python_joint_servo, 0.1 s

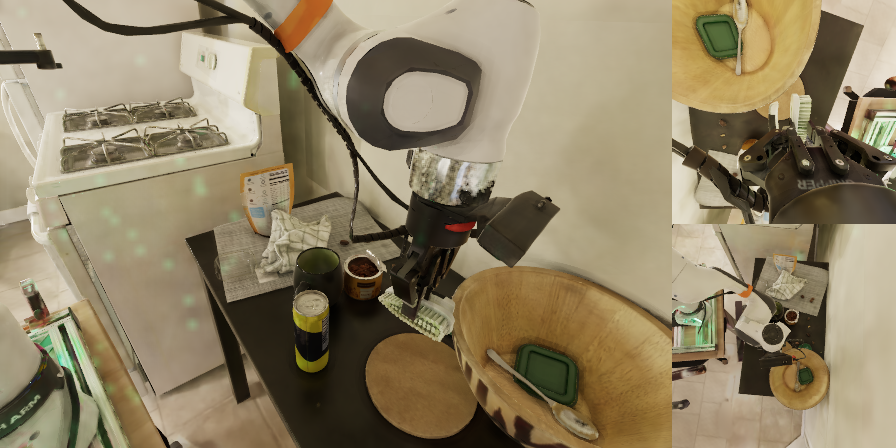R joints -8 6 -24 -127 0 129 -124, 438 -277 189, -9 0 -100, -100 -3 9, 25. Camera 131 -425 522, 60 60 -54, 72 -70 2
arm.servo_j([-0.144, 0.103, -0.410, -2.220, 0.002, 2.250, -2.162])
arm.gripper.move(0.025)

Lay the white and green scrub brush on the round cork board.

arm.servo_j([-0.135, 0.092, -0.391, -2.372, 0.017, 2.432, -2.198])
arm.gripper.move(0.000)
